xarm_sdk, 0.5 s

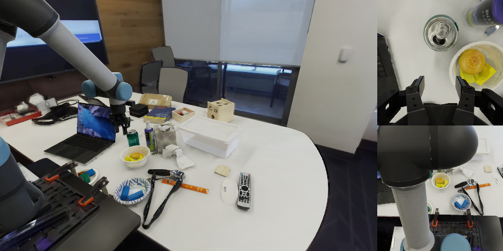R 521 154 160, -11 0 -99, 4 -100 0, 50. Camera -52 -639 641, 75 48 -45, 52 -85 -4
arm.set_servo_cartesian([520.5, 154.5, 160.2, -179.8, 6.3, 2.5])
arm.set_gripper_position(497)

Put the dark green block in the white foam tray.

arm.set_servo_cartesian([345.4, 158.7, 95.6, -179.9, 6.2, 2.4])
arm.set_gripper_position(498)
